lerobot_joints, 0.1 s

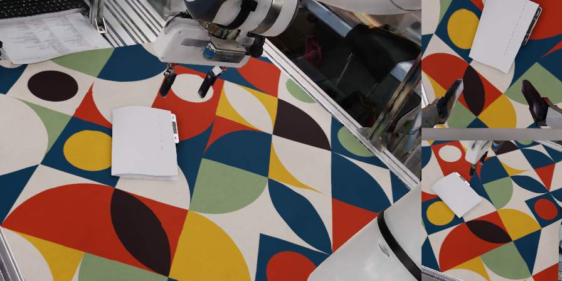R joints -2 -4 -5 -135 15 131 33, 498 -21 225, 3 21 -98, -9 -97 -21, 81. Camera -42 449 793, 49 -54 -69, -54 -80 24
{"j1.pos": -1.5, "j2.pos": -3.6, "j3.pos": -5.1, "j4.pos": -134.6, "j5.pos": 15.3, "j6.pos": 130.8, "j7.pos": 33.5, "grip.pos": 100}

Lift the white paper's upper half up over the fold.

{"j1.pos": -2.7, "j2.pos": -1.4, "j3.pos": -6.8, "j4.pos": -136.2, "j5.pos": 22.7, "j6.pos": 133.8, "j7.pos": 26.4, "grip.pos": 100}
